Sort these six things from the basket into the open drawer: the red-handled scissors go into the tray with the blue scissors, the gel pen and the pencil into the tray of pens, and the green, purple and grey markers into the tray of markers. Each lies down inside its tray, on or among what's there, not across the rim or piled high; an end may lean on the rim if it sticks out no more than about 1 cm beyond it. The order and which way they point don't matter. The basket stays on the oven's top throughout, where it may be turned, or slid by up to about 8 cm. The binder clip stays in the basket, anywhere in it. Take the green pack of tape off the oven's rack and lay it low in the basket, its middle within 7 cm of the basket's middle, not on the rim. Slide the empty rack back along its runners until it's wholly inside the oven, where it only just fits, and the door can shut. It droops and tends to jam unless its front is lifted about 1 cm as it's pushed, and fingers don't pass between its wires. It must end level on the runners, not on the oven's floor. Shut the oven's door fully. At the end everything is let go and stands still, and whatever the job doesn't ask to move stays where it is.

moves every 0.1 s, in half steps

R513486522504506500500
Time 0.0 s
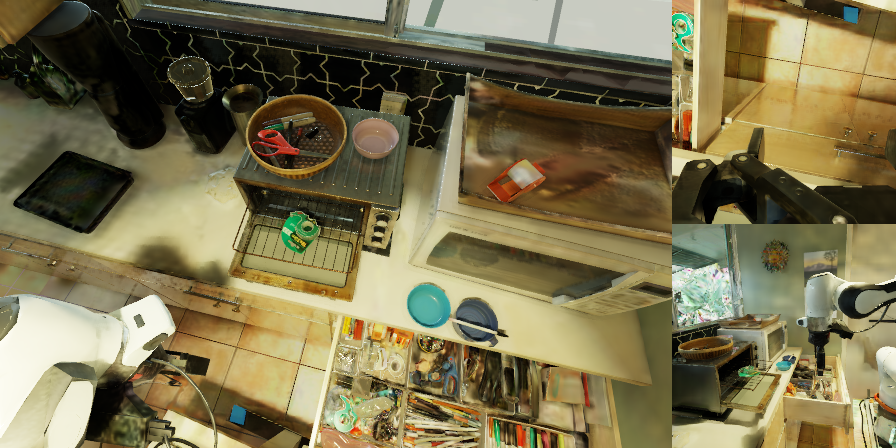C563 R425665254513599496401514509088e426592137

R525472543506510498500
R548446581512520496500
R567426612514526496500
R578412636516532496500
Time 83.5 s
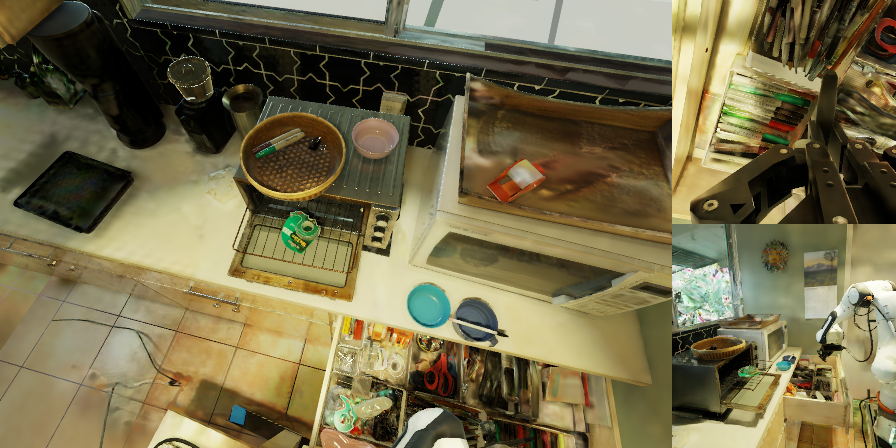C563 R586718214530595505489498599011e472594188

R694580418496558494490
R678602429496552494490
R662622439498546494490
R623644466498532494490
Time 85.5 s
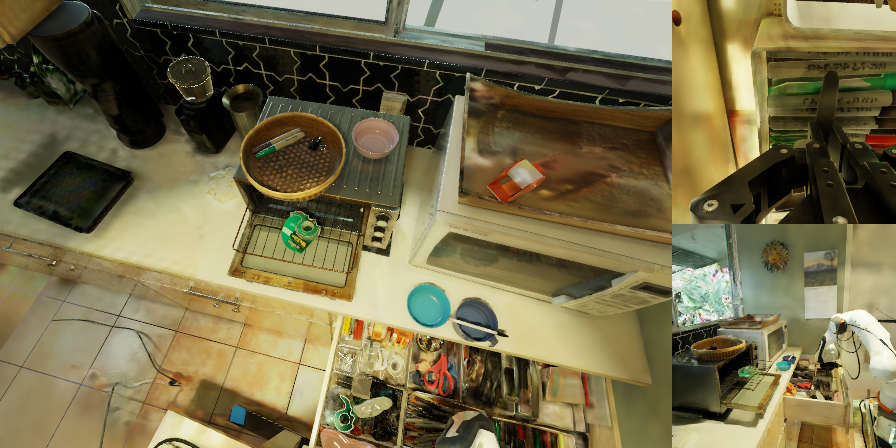C563 R615761201532594493521500598011e505629199

R498496500
R496496500
R496496500
R496496500
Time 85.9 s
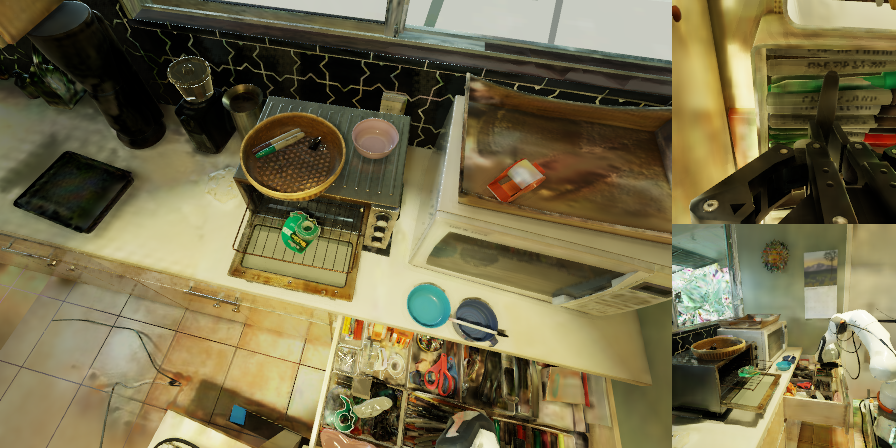C563 R615760201533594493520500598011e505629199

R494496500
R494496500
R494496500
R494496500
R494496500
R494496500
R494498500
R494498500
R496498500
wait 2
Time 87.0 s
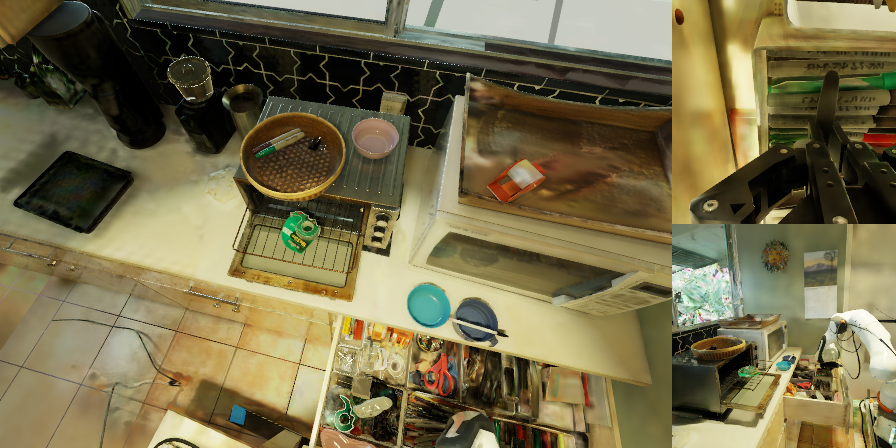C563 R615760201532594494520500598011e504628199

hold
hold
hold
R500500500498500500514
R500500500498500500513
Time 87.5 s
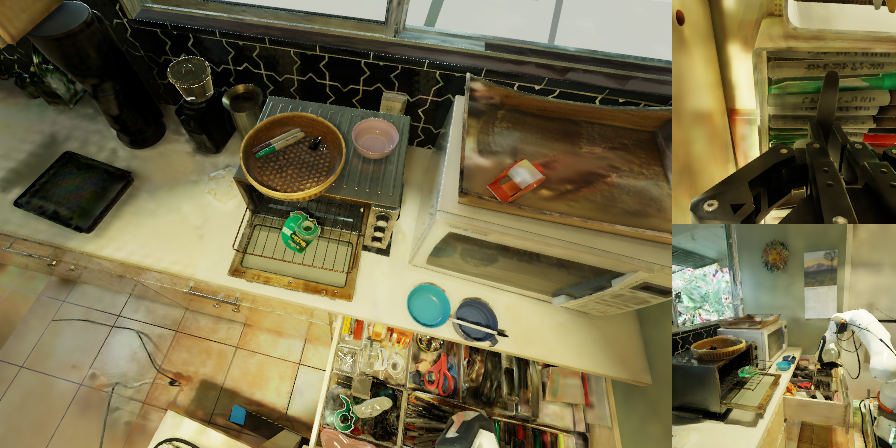C563 R615760201532594494520500598015e504628199

R500498500498500500513
R500498500498500500505
R500476498
R500454496
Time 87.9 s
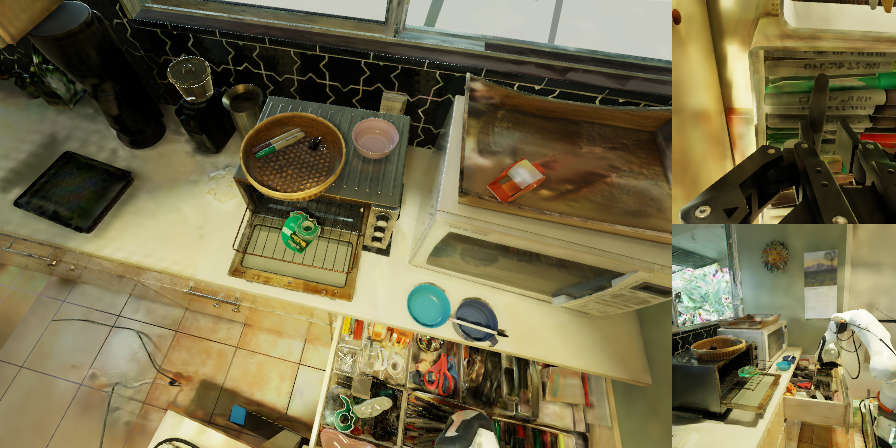C563 R615759202533594494520500598024e504627199

R500408494
R496372494
R472342507500498504500
R447328520
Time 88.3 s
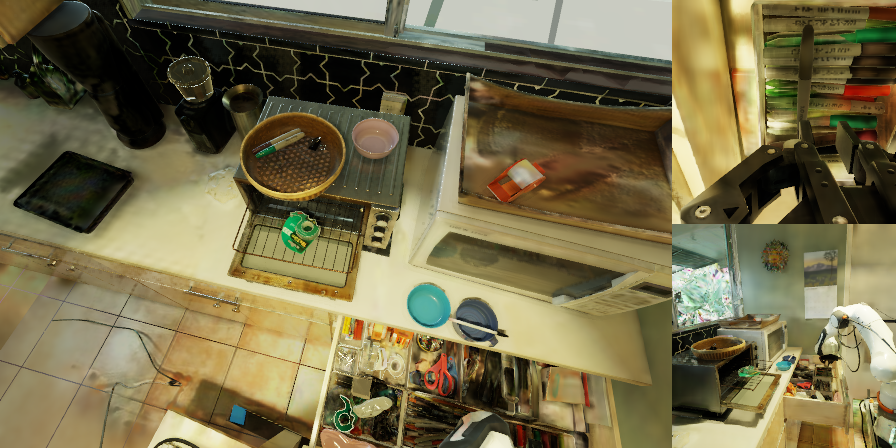C563 R617741203535594494520499598024e497618199

R403346545502492504500
R368368564502490502500
R342396579504488502500
R329412585504488502500
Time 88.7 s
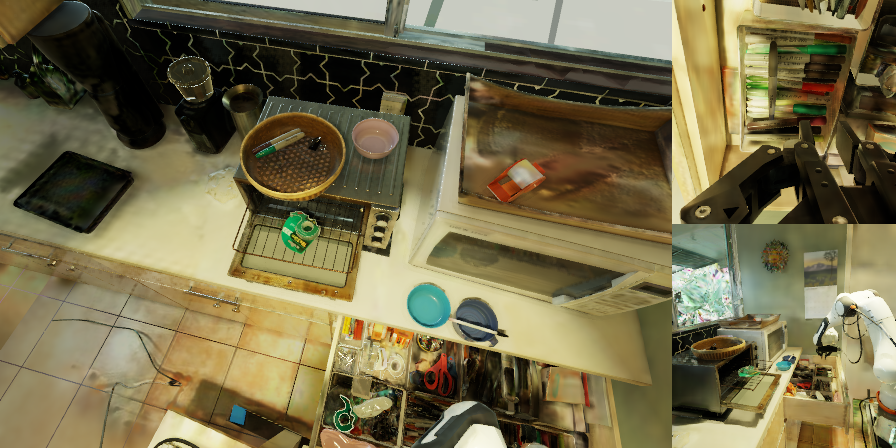C563 R602721214535594498512498599024e481601197

R329418585506488502500
R334416583506490500500
R338414579506490498520
R340412579508490498520
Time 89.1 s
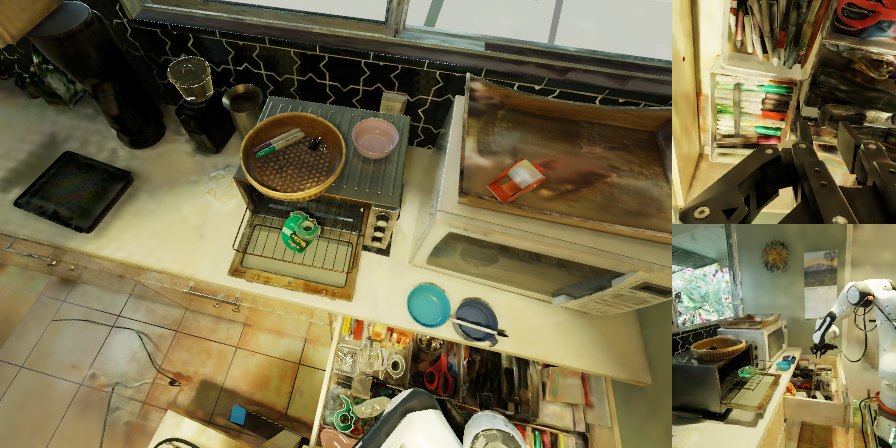C563 R578709229536593503503496600031e463590189

R342410579508490498518
R346408578508490498509
R350404580508490498500
R355404584506490498500
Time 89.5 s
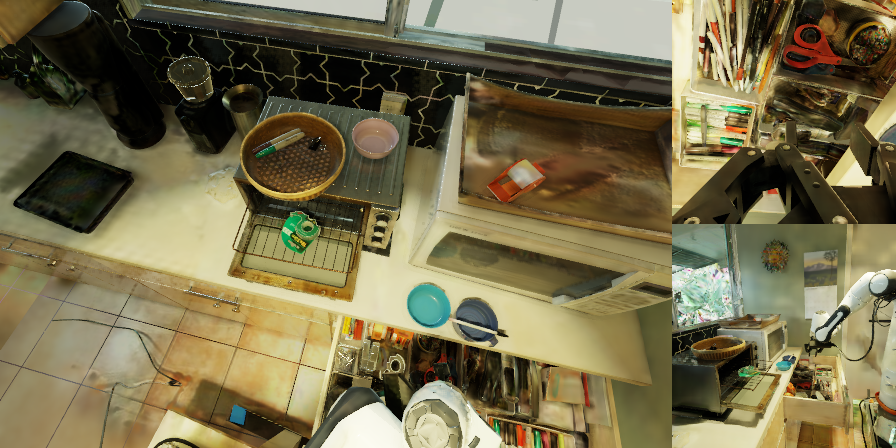C563 R555697244536593510494492600045e449584175

R361402588506492496500
R367402590506492496500
R375404594506492496500
R381404597504492494500
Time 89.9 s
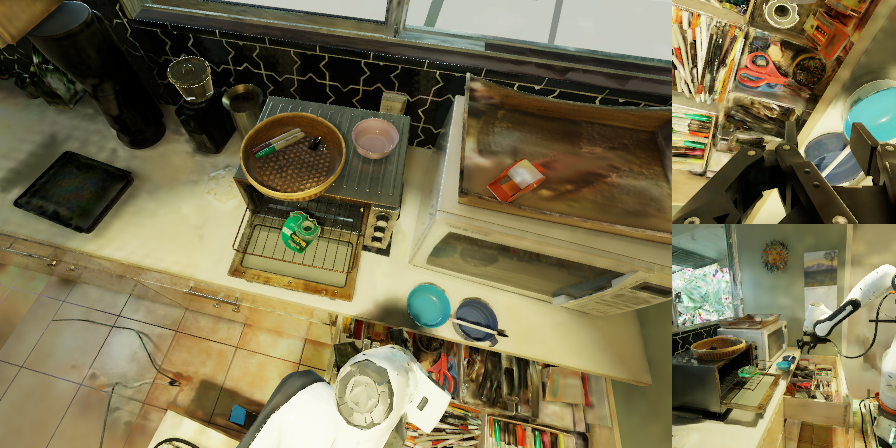C563 R533683260536592516485489598045e439584164

R387404601504492494500
R393402605504492496500
R399400613504492496500
R402398619504492498500
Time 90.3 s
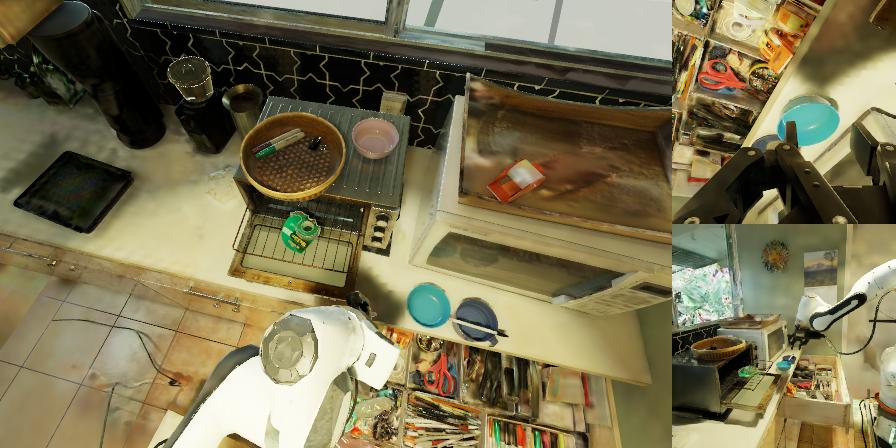C563 R514669276537590522476487596045e435584160

R402398625504494498500
R402398627504494500500
R404402635504494500500
R408408643504494500500
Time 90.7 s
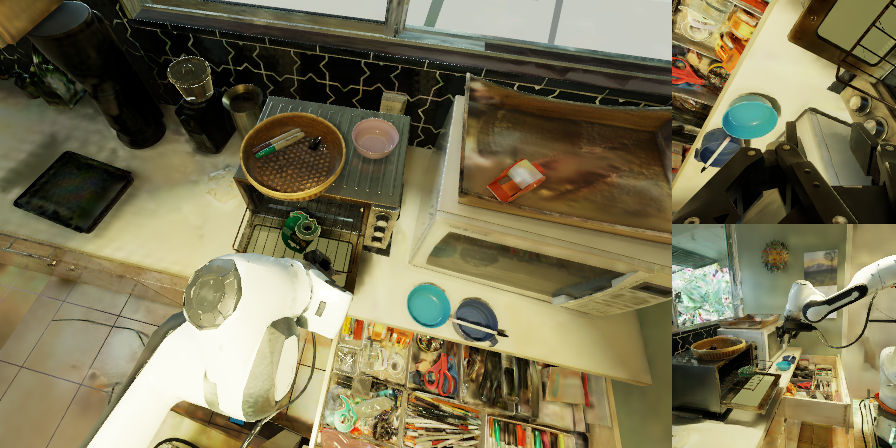C563 R496654293537589528467484593045e434584162

R413418656504492500500
R417428666504492500500
R425438680504492500500
R428448688502494500500
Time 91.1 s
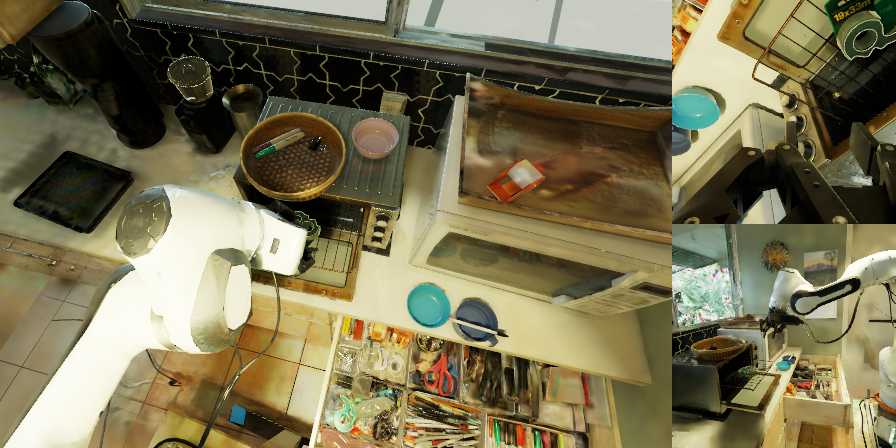C563 R481642313535587535459481589045e436583173

R438460700502494502500
R446468709502494500500
R458478715504494498500
R464486721504494498500
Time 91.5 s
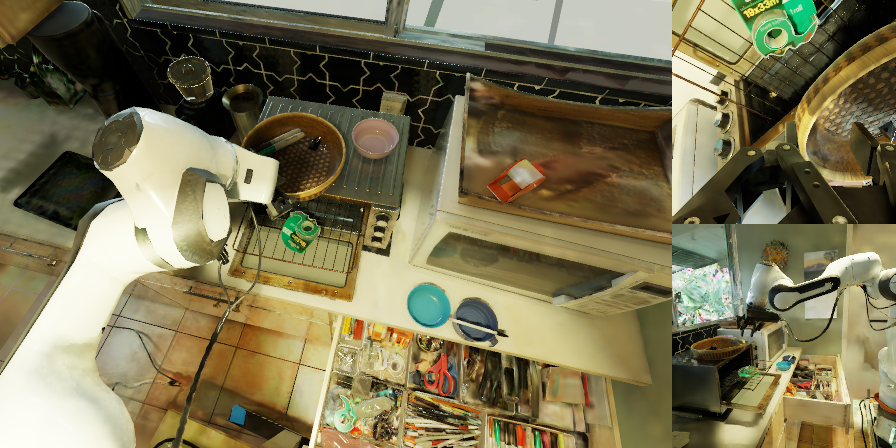C563 R469637339533586539451480585045e439587193

R466492721504494498500
R466496721504494498500
R472500701504494498500
R479506681504496498500
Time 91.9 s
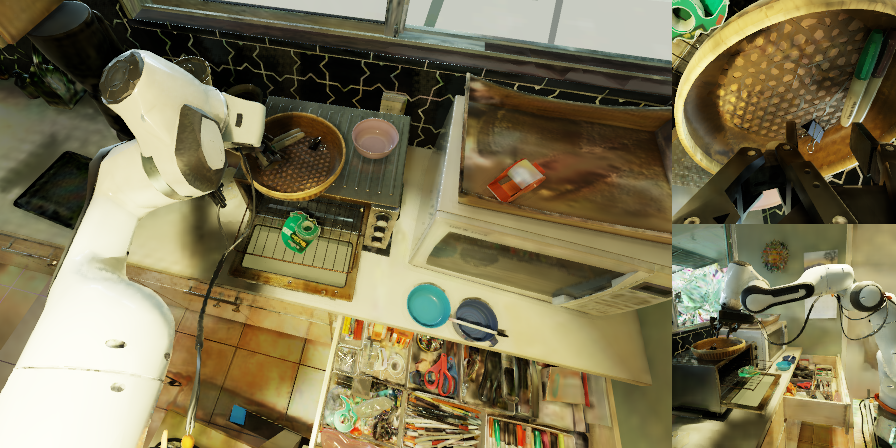C563 R461636365531585543446479581045e441597216

R492506638
R501506604502500498500
R510504568
R515500542
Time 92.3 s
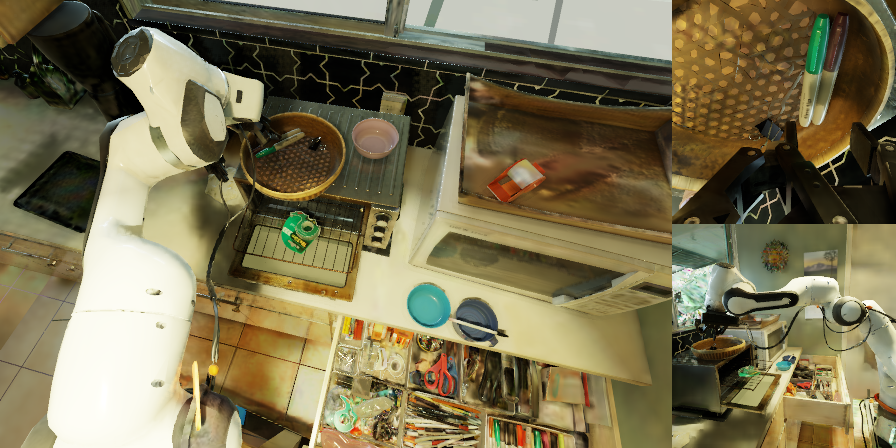C563 R458638378530584544444478580045e441609231

R515500526
R513500518
R512502514
R512504514
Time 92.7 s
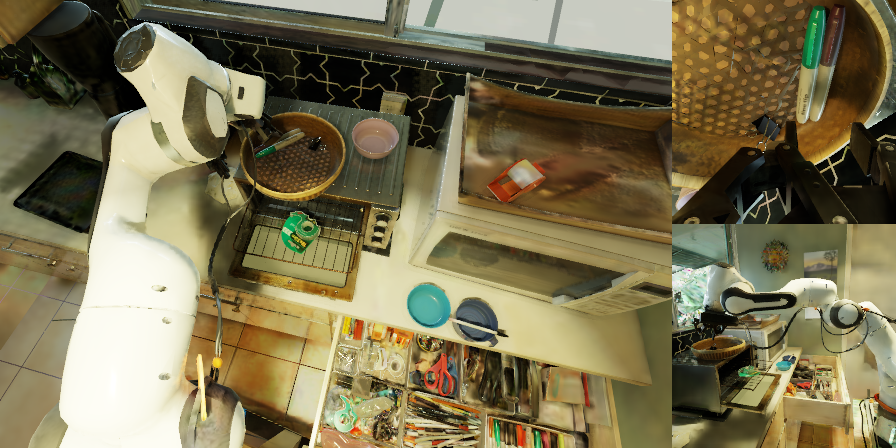C563 R459638379530585544444478580045e441612233

R510502514
R508494514
R506486508
R504482502
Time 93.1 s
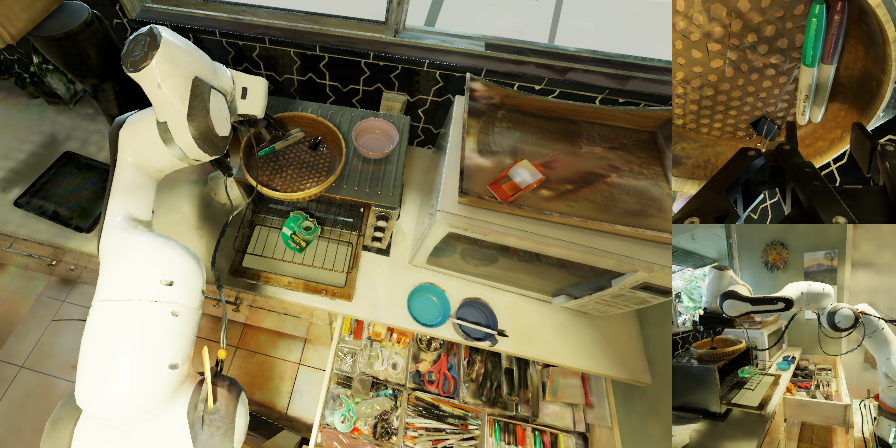C563 R460639381531584544445479581045e441615235

R500486498
R498492496
hold
R498502496
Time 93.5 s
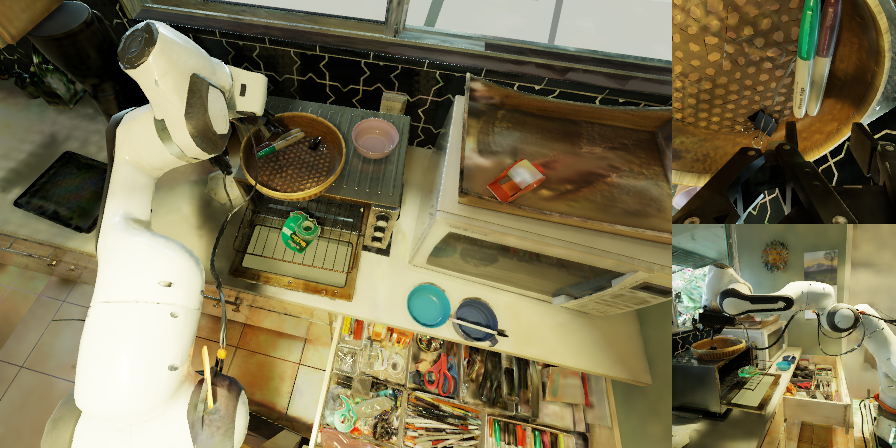C563 R460637381531584544445478581045e441615236

R500502496
R500502496
R500502496
R500528502
R502552508498500500500
R502572514498502502500
R503582522
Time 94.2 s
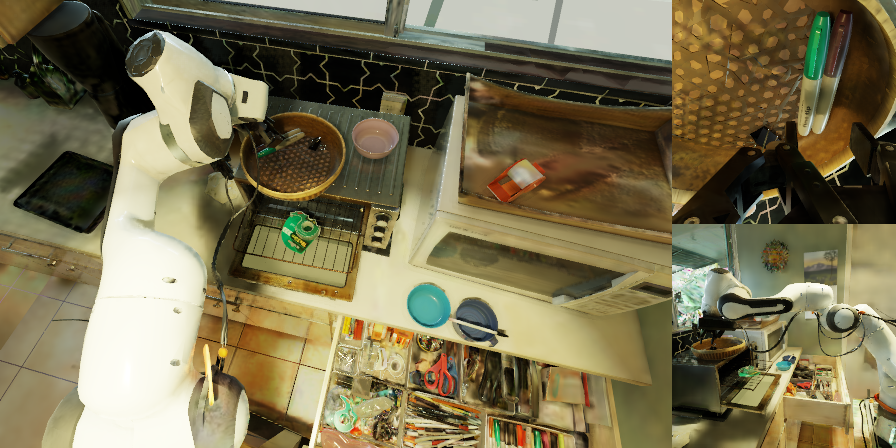C563 R459644382531585542444481581045e441615236

R507574524502504502500
R509564524
R509546520504504500500
R509532518506504500500
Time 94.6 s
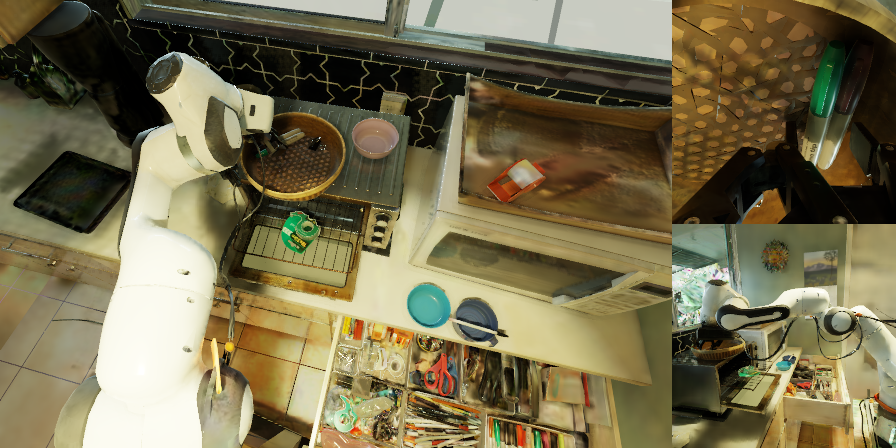C563 R460654384531586540444482581045e441618238

R508518514506506500500
R508510512508506500500
R510504506506506496500
R514502500502506490500
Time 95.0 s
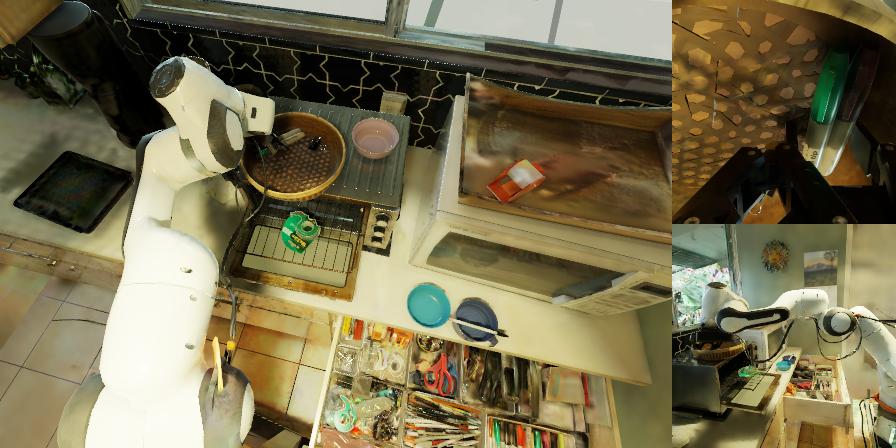C563 R460655384532586541444483581045e441618238

R514504494500506486500
R512504490498506484500
R510506488498508486500
R510504486498508488500
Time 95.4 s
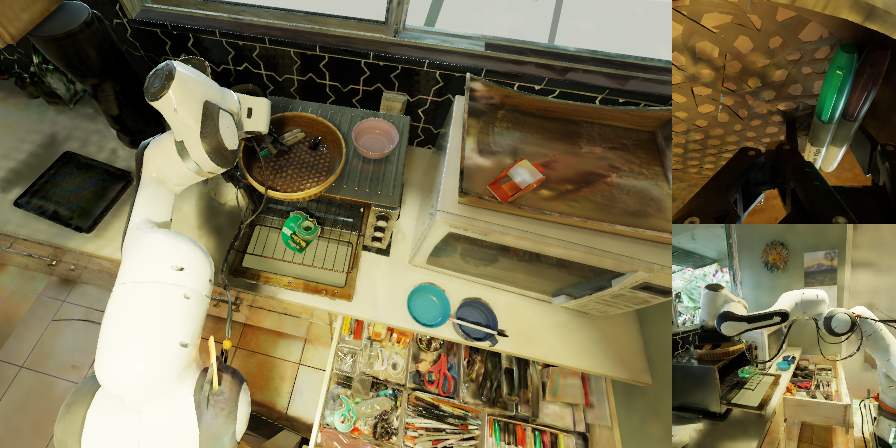C563 R461656384538584540442488581045e440618238

R508504488498508492460
R508504490500508496460
R508504492500508498460
R506504494502508500468
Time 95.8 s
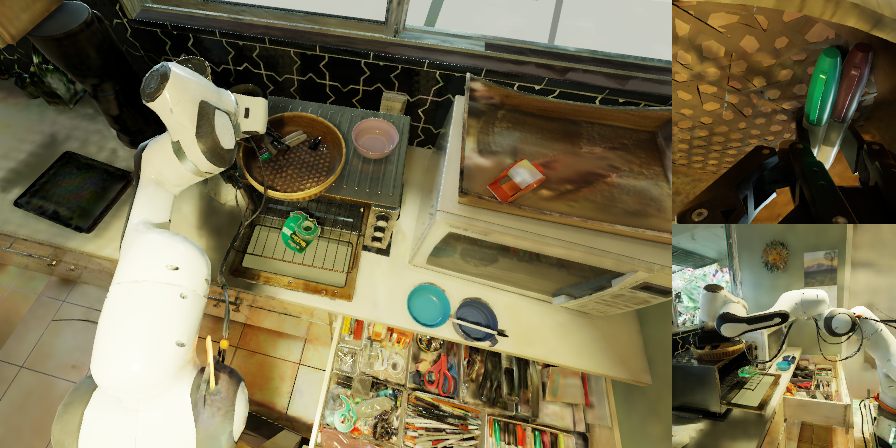C563 R462656383540583539443490581030e439618238

R506504494502508500470
R504504494500506500470
R502504494500504500470
R502504494
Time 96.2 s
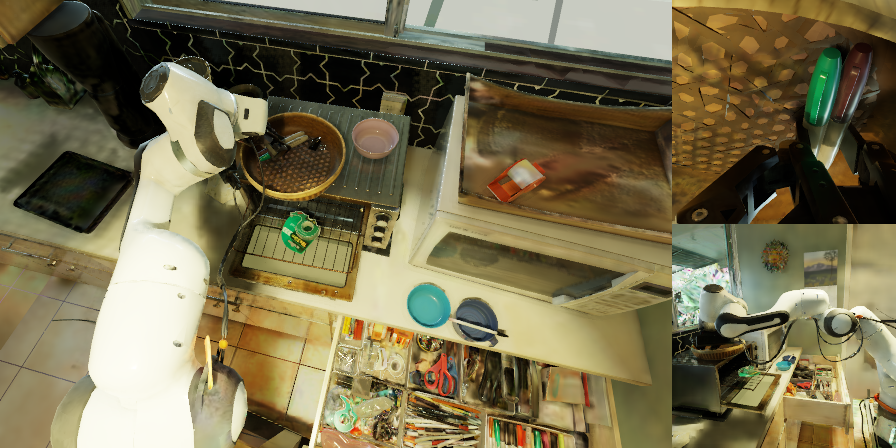C563 R462656383541583538445489583030e439618238

R500504496
R500504496
R500504498
R498504498
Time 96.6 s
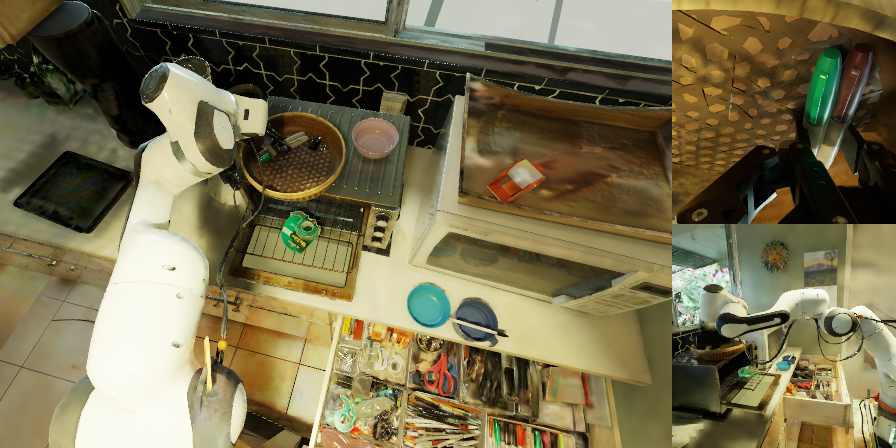C563 R463656383542583538445490583030e439618238

R498504500
R498504500
R498504500
R498504502
R498504502
R498504502
R498504502
R498486502
R498468502
R498430502508498500490
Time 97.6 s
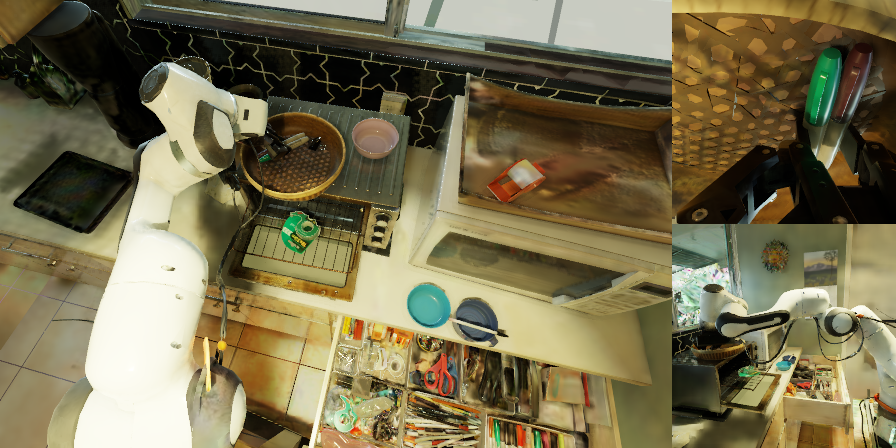C563 R463655382542583537446490583030e439617237

R498394506516498498490
R502362492522498499490
R507346480528500497490
R520384431520504499490
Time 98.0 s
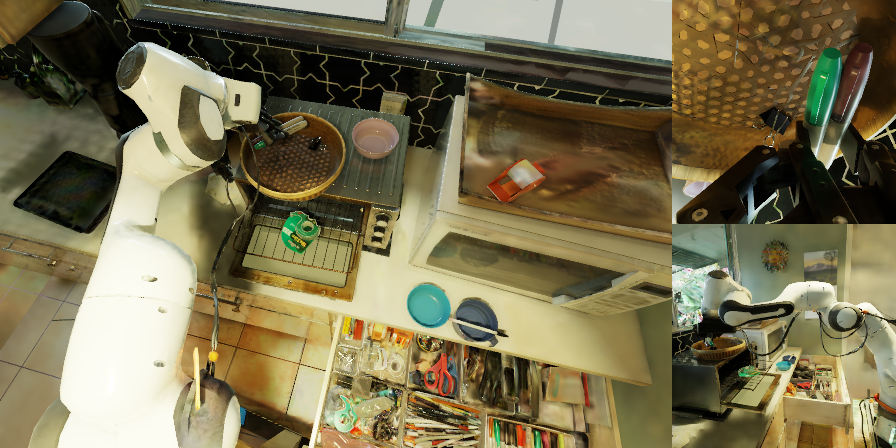C563 R463639380543579544446483583030e439611233

R518430430514504500490
R527470389506506502490
R534494359502508504490
R541504329500510504490
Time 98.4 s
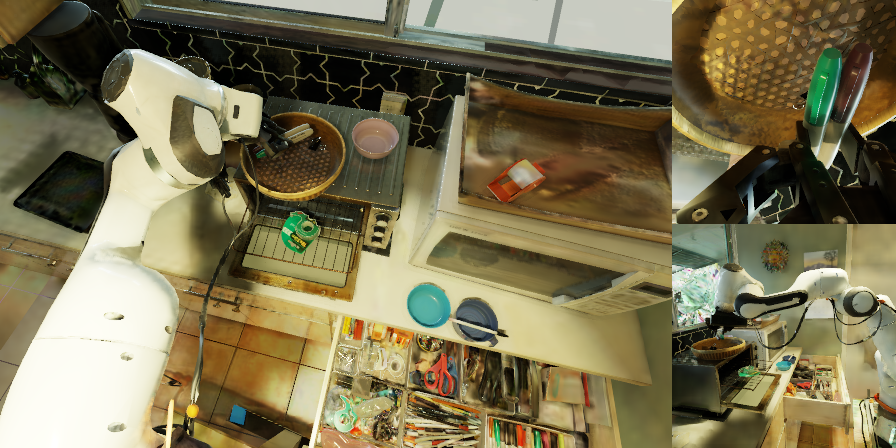C563 R469635366545579542451482585030e440598218

R542506309500512506490
R538506301500512506490
R538512303502512508490
R540520309502510508490
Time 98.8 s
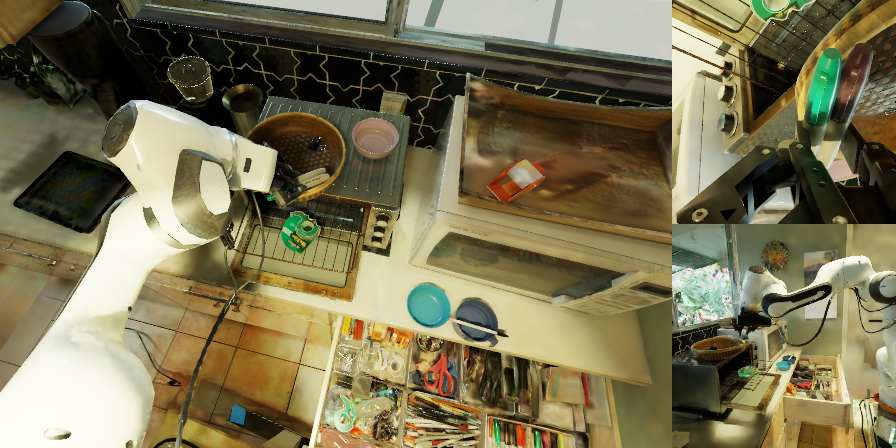C563 R478639338547581535459485590030e440587195

R547528321504510508490
R555534332504510508490
R565542346504510508490
R570544358504510508490
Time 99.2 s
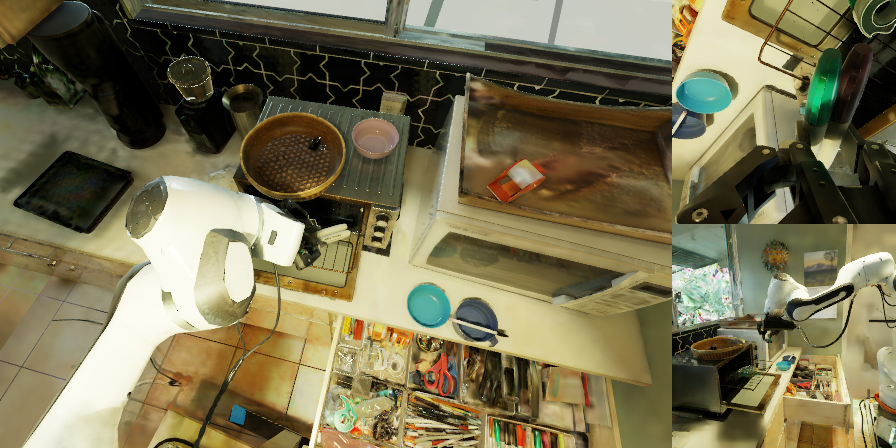C563 R489648311547584528468487594030e438583174

R578550372504510508490
R585552382506508506490
R591554393504506504490
R599554399504504502490
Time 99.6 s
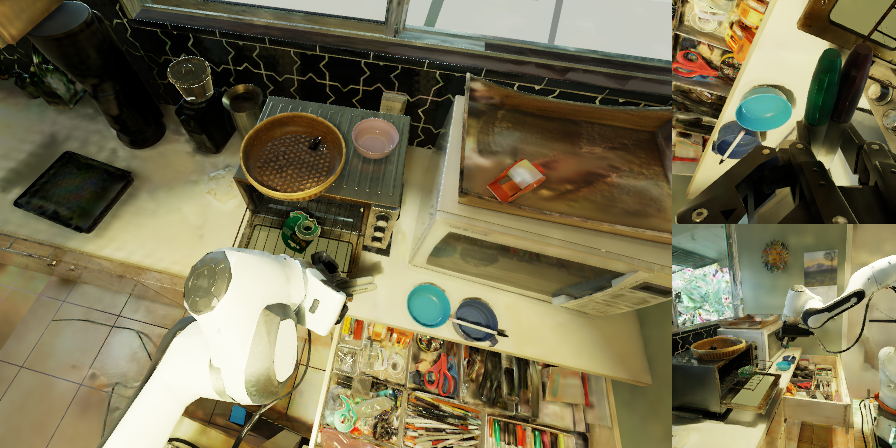C563 R503662289545587522478487597030e437584163

R605550403502504502490
R609548405502504500490
R615548407502506498490
R619546411500506498490
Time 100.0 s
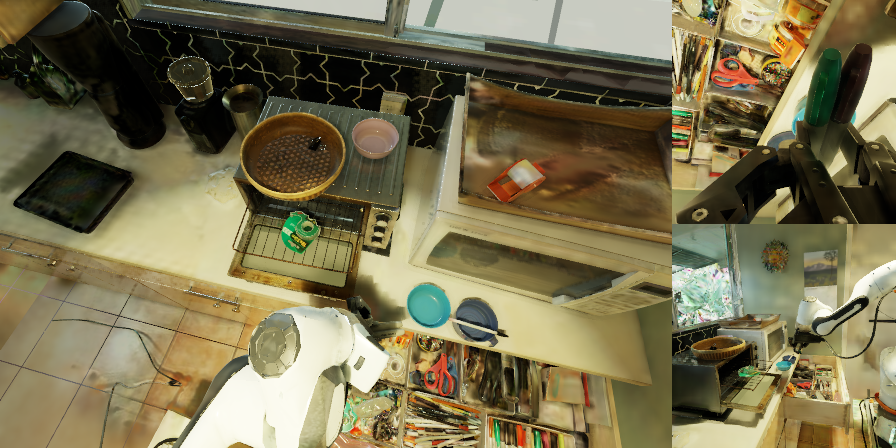C563 R518676270543589517486488598030e437584158

R627546416500506498490
R634546420500504498490
R648546428498504496490
R658550433496506496490
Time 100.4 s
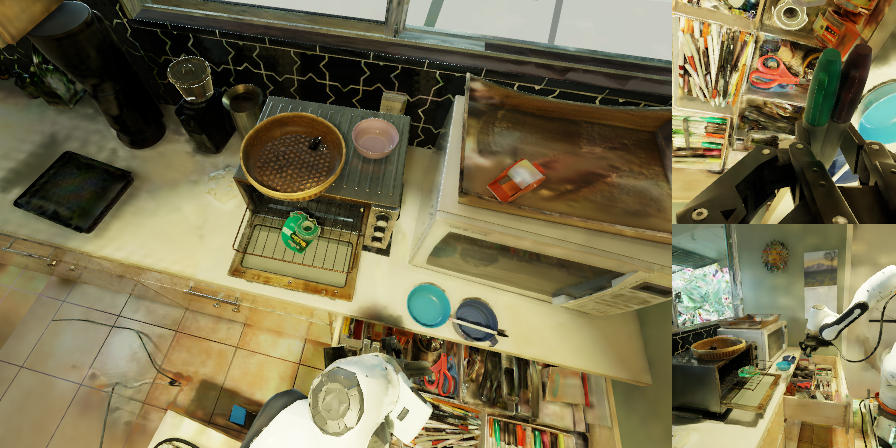C563 R534688253540591513494489599030e440584160

R670550441496506496490
R680550445494506496490
R691546452494508496490
R703544458492508494490
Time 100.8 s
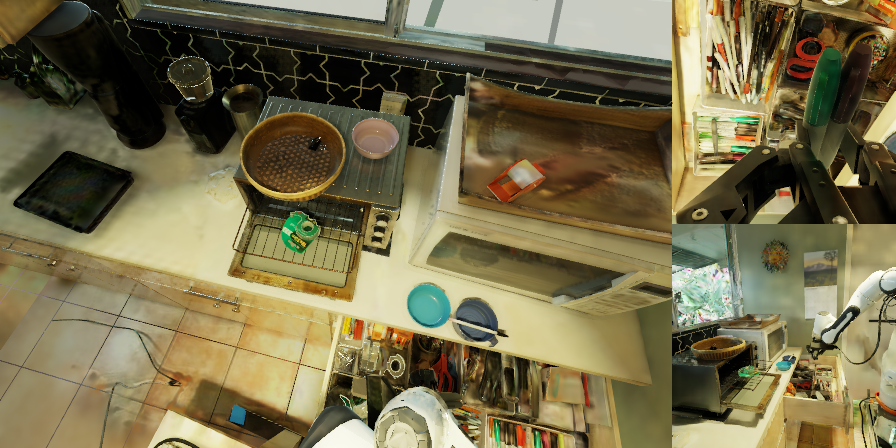C563 R550698240538592509501490600030e447584168

R709546462492508494490
R715548464490506494490
R717552462488506494490
R721554462488506492490
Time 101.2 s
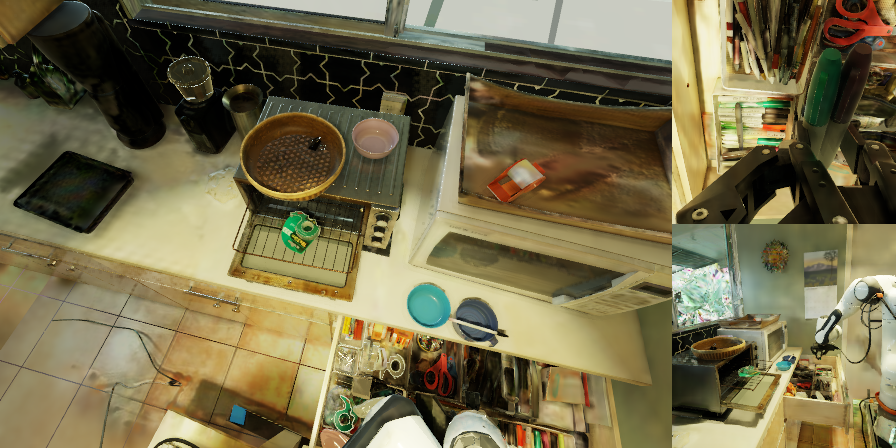C563 R576709227535594503511493599030e462589187

R721556464488506494490
R717560466490504494490
R715568468490504496490
R709574470492504500490
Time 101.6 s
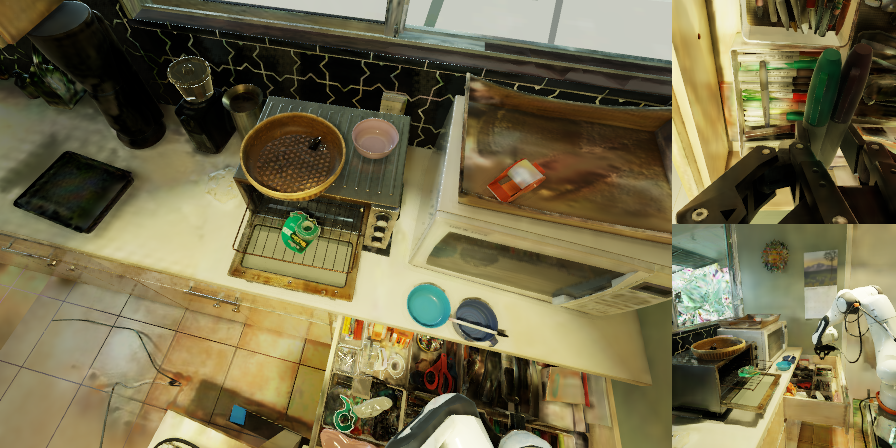C563 R600719215535594495519498598030e479601199

R691598480494502500490
R674618489496500500490
R630642510
R595658525500494498490
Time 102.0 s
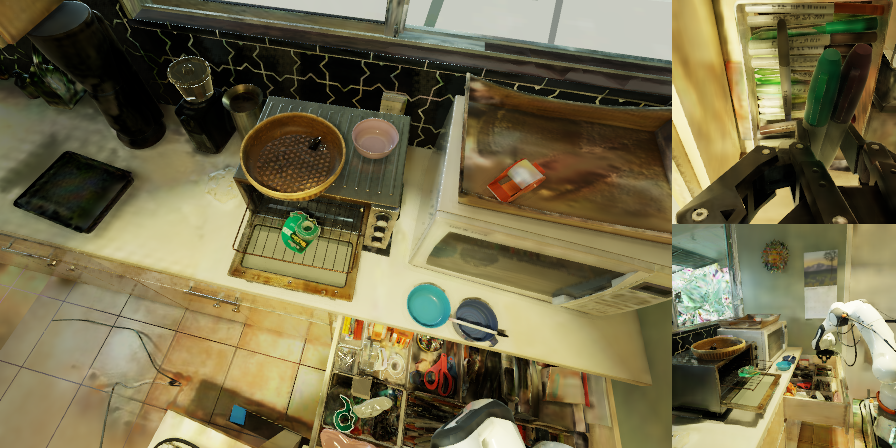C563 R617738207532594490524502597030e495617203

R569640538502492496490
R559614542504490494490
R555572542504490492490
R555542538506492492490
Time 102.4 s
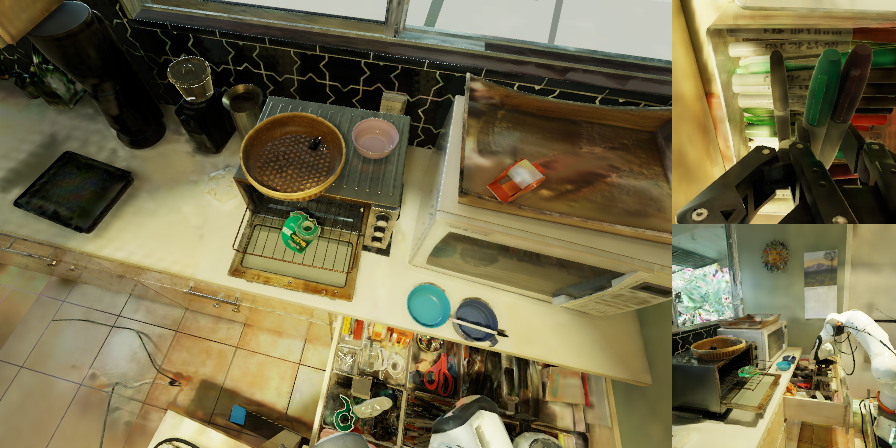C563 R618757208531594489524504597030e503630205

R553514536506492492490
R549500535506492492490
R545494535508492492490
R543494535508492492490
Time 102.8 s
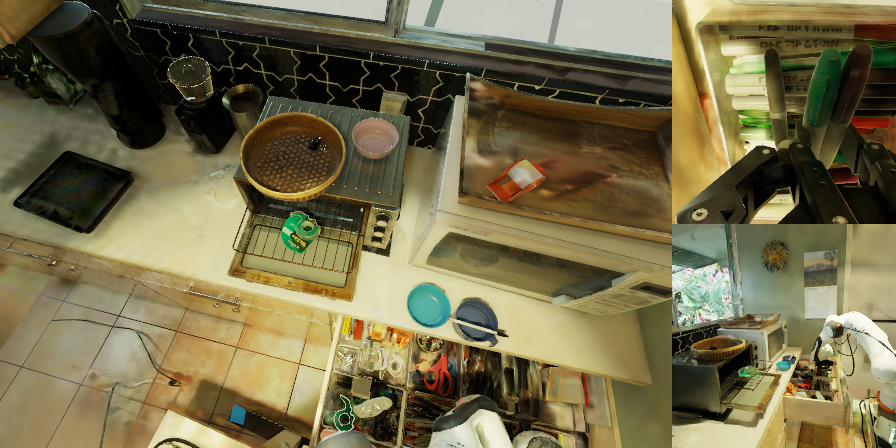C563 R620758208531594489524504597030e504633205

R541494533506492494490
R541494533506492494490
R537494529506492494490
R531494523504494494490
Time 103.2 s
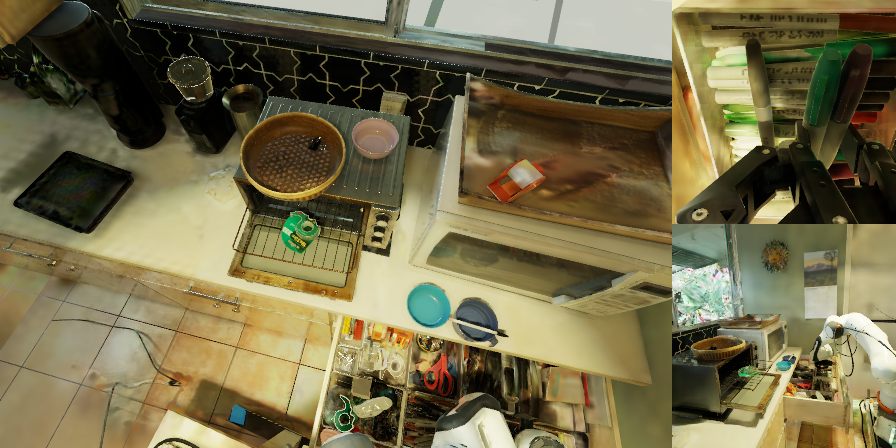C563 R622758211533594492521501598030e505634205

R524492515502496496490
R514492508
R506494504
hold
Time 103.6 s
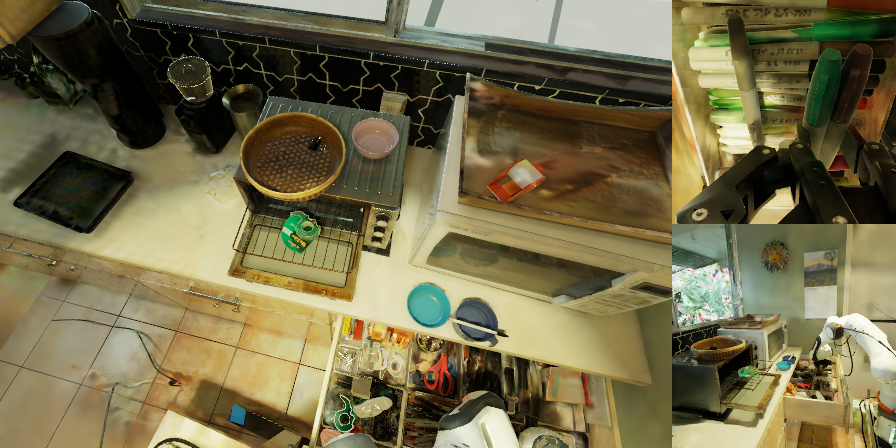C563 R625758212535594493520500598030e506636204

R496498500
R494500498
R494500498
R494500498
R494500498
R494500498
R494500498
R494500498
R494500498
R494500498
R496498500
R496498500
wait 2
R498496500500500500514
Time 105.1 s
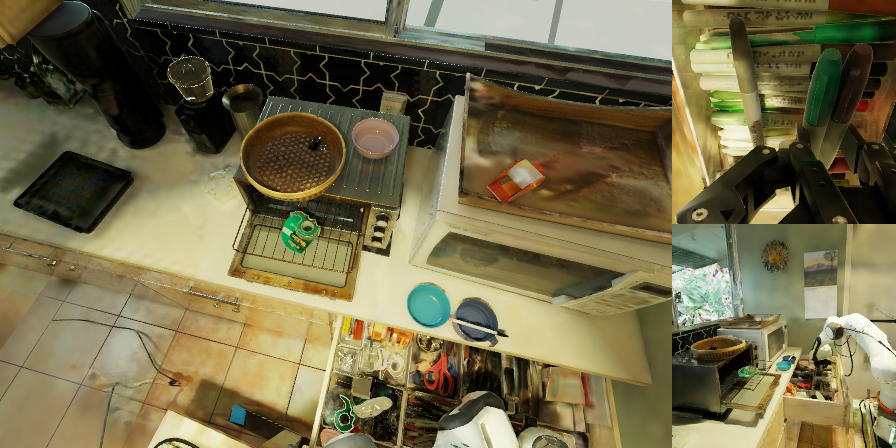C563 R625758212534594493520500598030e506636204

R498494500500500500513
R498494500500500500513
R498492500500500500507
R498472500
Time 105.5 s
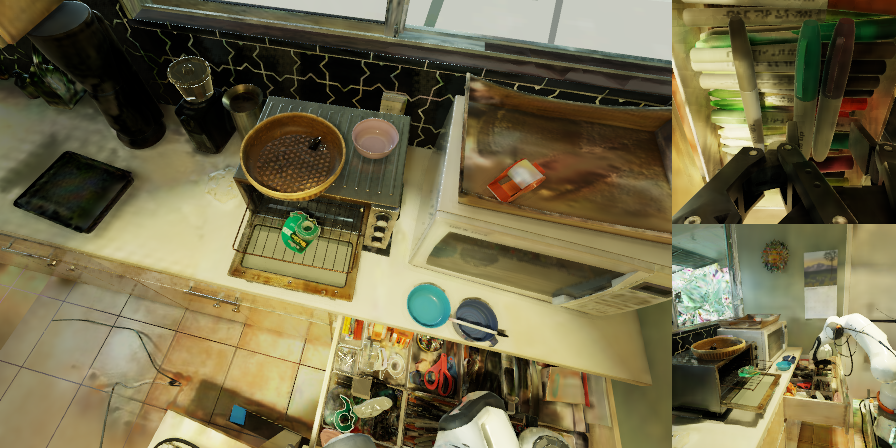C563 R625757212534594493520500598043e505635204

R498452500
R496410500
R494374498
R472344505498496500500
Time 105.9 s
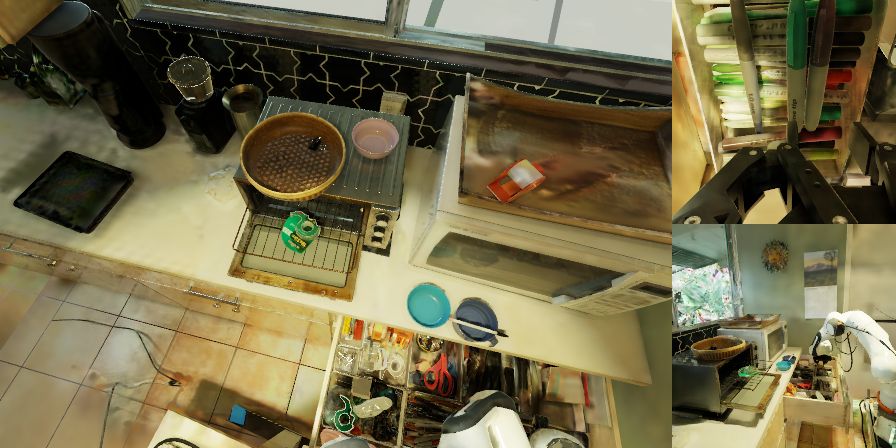C563 R626748213535594494521499598043e503630204

R448330512498490500500
R399350531498482500500
R361374544498474500500
R330402555498470500500
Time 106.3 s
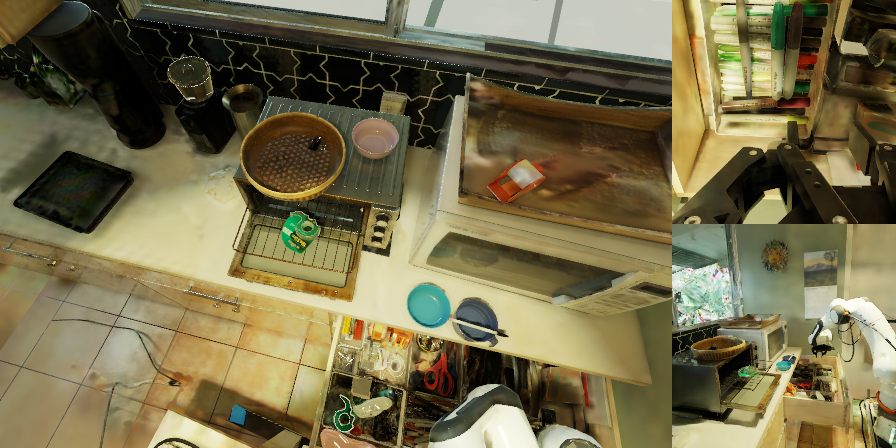C563 R616722220536593497512498599043e489611201

R318418559498466498500
R316422559498464496500
R318422557500464494500
R322420557502466494500
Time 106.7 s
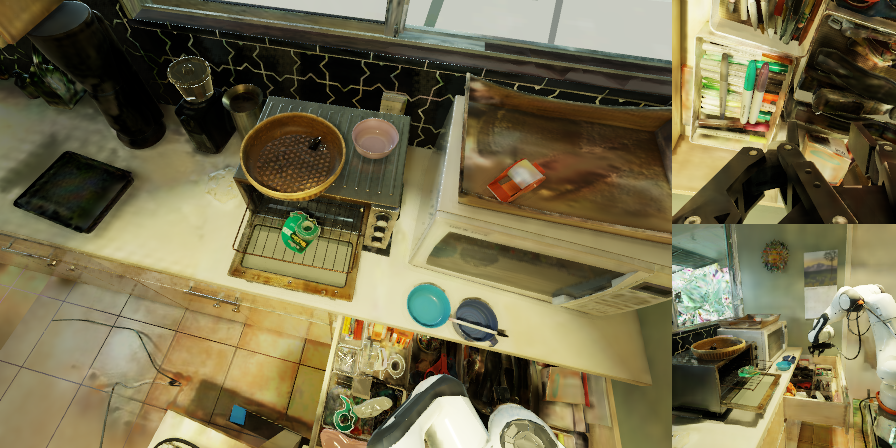C563 R590712232536593503493500600043e471595195

R326418557504468492500
R328416559506468492500
R332414561506468492500
R336414567508470494530
